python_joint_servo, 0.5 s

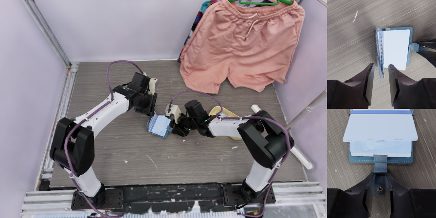R joints 35 105 48 10 -25 -22, 296 -20 19, 26 71 -65, 93 -37 -4, 20. L joints -28 102 77 -36 6 -9, 347 89 105, 36 -33 -87, -40 -90 18, 24. Camera -94 29 904, 49 0 -87, -3 -100 -1
right.servo_j([0.613, 1.824, 0.829, 0.181, -0.441, -0.382])
right.gripper.move(0.020)
left.servo_j([-0.495, 1.782, 1.337, -0.630, 0.112, -0.153])
left.gripper.move(0.024)

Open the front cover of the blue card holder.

right.servo_j([0.610, 1.826, 0.825, 0.205, -0.418, -0.384])
right.gripper.move(0.000)
left.servo_j([-0.508, 1.791, 1.297, -0.582, 0.078, -0.152])
left.gripper.move(0.025)
